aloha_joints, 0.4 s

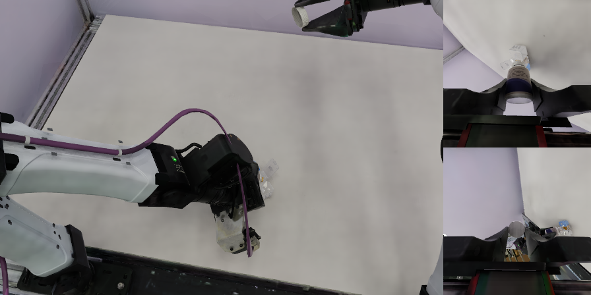R joints 13 125 131 -53 -55 53, 448 -44 301, 20 88 -43, -17 -40 -90, 39. L joints -57 84 38 -7 -4 103, 236 30 72, 39 -47 -79, -25 77 -58, 50. Camera -112 8 699, 54 10 -84, 17 -99 -1
[-0.993, 1.461, 0.671, -0.127, -0.071, 1.790, 0.58, 0.220, 2.190, 2.286, -0.925, -0.960, 0.918, 0.45]

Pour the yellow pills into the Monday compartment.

[-0.932, 1.315, 0.504, 0.220, 0.018, 1.701, 0.08, 0.220, 2.190, 2.286, -0.925, -0.960, 0.918, 0.00]
